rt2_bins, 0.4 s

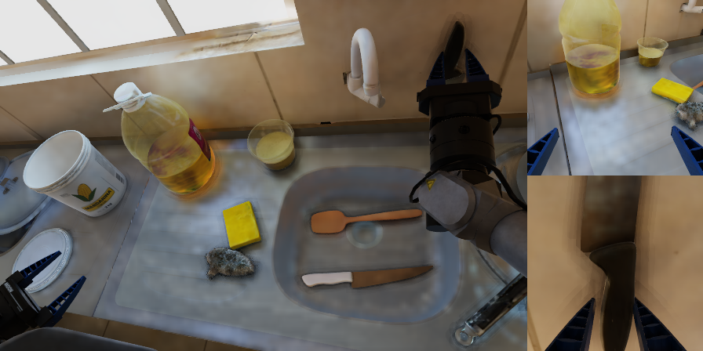R 696 -312 355, 100 -2 9, 3 100 -4, 34. L 245 406 306, 89 -39 -25, -40 -92 1, 101. Camera 155 -212 829, 48 36 -80, 19 -93 -30

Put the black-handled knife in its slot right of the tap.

0 129 129 123 128 128 128 255 128 128 128 128 128 128 0
